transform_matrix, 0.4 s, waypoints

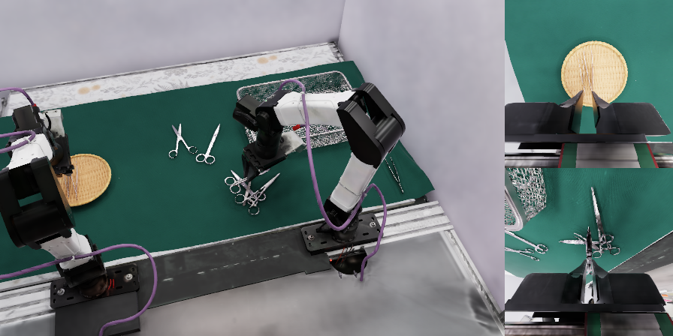R 191 -113 65, 9 8 -99, -94 -33 -11, 10. L 300 356 89, 57 0 -82, -1 -100 -1, 19. Camera -510 49 1008, 60 -14 -78, -23 -97 0
right matrix: 0.337 -0.937 0.090 0.191 -0.941 -0.330 0.079 -0.113 -0.045 -0.112 -0.993 0.065; gripper: 0.010
left matrix: 0.822 -0.011 0.569 0.300 -0.017 -1.000 0.005 0.356 0.569 -0.013 -0.823 0.089; gripper: 0.019

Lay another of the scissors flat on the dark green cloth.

right matrix: 0.760 -0.649 0.014 0.185 -0.649 -0.759 0.062 -0.056 -0.030 -0.056 -0.998 0.074; gripper: 0.000
left matrix: 0.596 -0.507 0.622 0.245 -0.353 -0.862 -0.364 0.277 0.721 -0.002 -0.693 0.085; gripper: 0.025
